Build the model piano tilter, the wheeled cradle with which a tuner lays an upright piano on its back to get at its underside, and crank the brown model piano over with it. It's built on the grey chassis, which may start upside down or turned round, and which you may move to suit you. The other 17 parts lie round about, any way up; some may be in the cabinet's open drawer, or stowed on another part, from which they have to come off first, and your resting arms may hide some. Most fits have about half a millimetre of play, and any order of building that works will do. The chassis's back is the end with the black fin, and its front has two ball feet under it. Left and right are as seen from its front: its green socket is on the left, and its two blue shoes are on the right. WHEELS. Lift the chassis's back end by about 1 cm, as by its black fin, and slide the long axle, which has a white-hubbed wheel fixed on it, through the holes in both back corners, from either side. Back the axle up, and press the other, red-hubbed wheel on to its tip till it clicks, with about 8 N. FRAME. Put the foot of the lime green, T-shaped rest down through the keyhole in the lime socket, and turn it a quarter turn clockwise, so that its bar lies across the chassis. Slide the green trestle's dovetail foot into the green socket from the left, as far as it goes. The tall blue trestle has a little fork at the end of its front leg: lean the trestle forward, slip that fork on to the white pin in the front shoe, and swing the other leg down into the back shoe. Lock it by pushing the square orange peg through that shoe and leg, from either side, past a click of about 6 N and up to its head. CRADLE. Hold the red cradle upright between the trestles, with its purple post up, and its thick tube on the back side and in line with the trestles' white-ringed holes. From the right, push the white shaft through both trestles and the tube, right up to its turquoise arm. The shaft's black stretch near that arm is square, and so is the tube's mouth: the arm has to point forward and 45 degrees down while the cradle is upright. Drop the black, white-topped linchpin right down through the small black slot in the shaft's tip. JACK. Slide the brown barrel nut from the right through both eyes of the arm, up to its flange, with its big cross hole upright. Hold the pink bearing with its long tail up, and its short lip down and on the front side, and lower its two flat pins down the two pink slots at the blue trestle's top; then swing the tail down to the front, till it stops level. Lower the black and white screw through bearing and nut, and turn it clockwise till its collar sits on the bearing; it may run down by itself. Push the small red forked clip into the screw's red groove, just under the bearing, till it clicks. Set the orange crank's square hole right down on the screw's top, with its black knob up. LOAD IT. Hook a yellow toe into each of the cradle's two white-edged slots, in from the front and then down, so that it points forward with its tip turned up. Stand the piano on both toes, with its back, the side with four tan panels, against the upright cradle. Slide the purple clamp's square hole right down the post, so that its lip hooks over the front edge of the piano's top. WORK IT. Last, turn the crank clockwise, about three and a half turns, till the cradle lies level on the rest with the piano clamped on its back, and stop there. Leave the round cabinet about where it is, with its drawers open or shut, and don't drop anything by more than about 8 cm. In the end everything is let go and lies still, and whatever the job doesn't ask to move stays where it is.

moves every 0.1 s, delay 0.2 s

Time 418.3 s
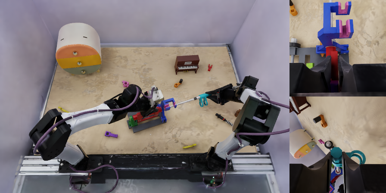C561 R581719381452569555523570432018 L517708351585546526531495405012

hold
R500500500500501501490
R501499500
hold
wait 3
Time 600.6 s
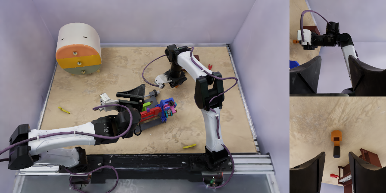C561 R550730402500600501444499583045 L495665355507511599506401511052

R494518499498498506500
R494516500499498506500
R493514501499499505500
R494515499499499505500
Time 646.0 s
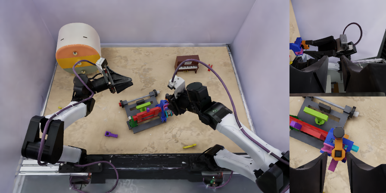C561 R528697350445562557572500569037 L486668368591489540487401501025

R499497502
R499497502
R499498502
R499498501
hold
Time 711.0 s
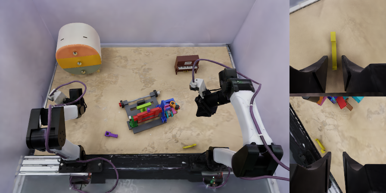C561 R558698338443582512547520586022 L391738364426557536540496591026

L500499499500499500473
L500499499500499501483
L500499499500499501493
L500500499500499501493
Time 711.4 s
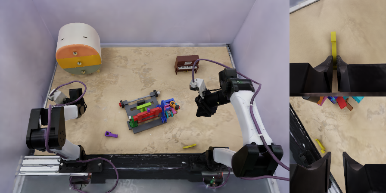C561 R558698338443582512546520586022 L391738364426557536540496591007

L500500499500499501493
L499493499
L499486499
L504471496500500499493
L510456494500502498493
L530450483501507493493
L549455469499512487493
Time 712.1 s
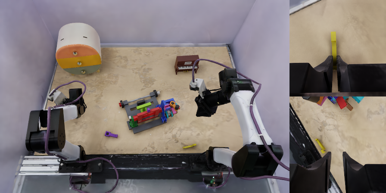C561 R558698338443582512546520586022 L391736362426558534540497592007

L566470452493517482493
L571479443488519480493
L572483439484522481493
L571484435482524482493
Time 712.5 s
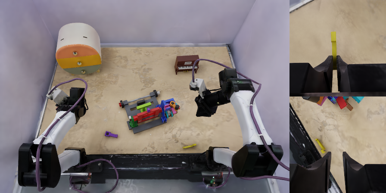C561 R558698338443582512546520586022 L405720356437562546551488585007

L569483433480528484493
L567482432478530486493
L566482434477531490493
L565482436477531494493
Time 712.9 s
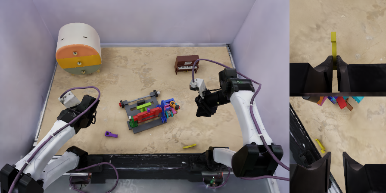C561 R558698338443582512546520586022 L430714342464576554574487567007

L566485440479527499493
L567488445481523503493
L570495456486514505493
L573498465492506506493
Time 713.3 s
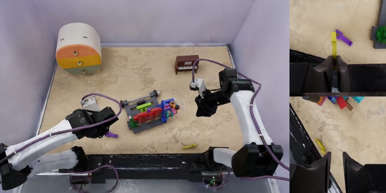C561 R558698338443582512546520586022 L457707323491588547595493531007

L572511486502497505493
L570521503511492504493
L560532521518489502493
L556534535525490500493
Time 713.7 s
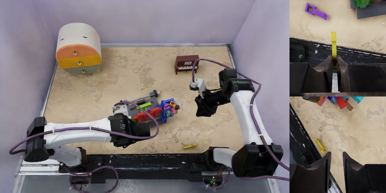C561 R558698338443582512546520586022 L481712315485589543597505524007

L548529538525492497493
L543522537524494495493
L531515533519496495493
L521510530515498496493
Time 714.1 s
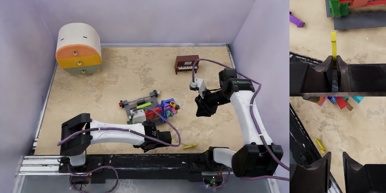C561 R558698338443582512546520586022 L493724323477580555594505533008

L511506526510499497493
L505503523508499498493
L500501518505499499493
L496501512504500502493
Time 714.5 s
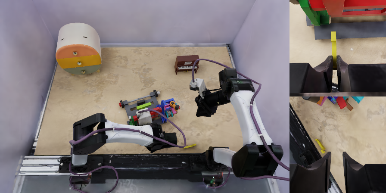C561 R558698338443582512546520586022 L500729330480574564593495535008

L494501507503501504493
L493500505503502504493
L492500505502502505493
L492500505502502505493
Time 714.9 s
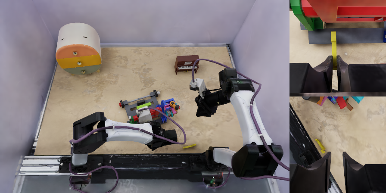C561 R558698338443582512546520586022 L501729331481574565593492536008

L493499504502501504493
L495499503501500503493
L495500502
L496500501
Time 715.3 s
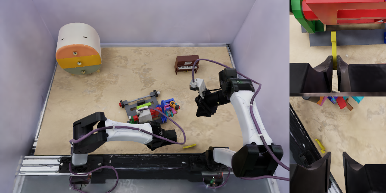C561 R558698338443582512546520586022 L500729332480572566594494535008

L497500500
L498501499
hold
hold
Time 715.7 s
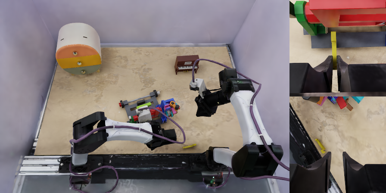C561 R558698338443582512546520586022 L499729333479572567594495535008

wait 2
L500499502
L499499505
L498499507
L498498508
L500498505
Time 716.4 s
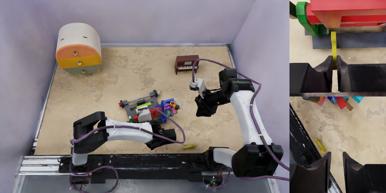C561 R558698338443582512546520586022 L498729333478572566594496535008

L502497503
L504497502501501497493
L504497501501501497493
L505496502501500497493
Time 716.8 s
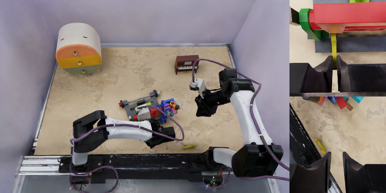C561 R558698338443582512546520586022 L497730335476572566594499535008

L505496502501500496493
L505496501501500497493
L504496501501500497493
L502496501
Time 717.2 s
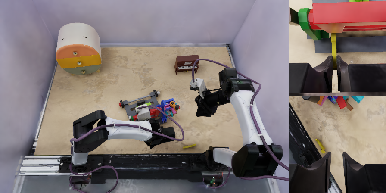C561 R558698338443582512546520586022 L497730335477572566594498535008

L502496501
L501496501
hold
hold
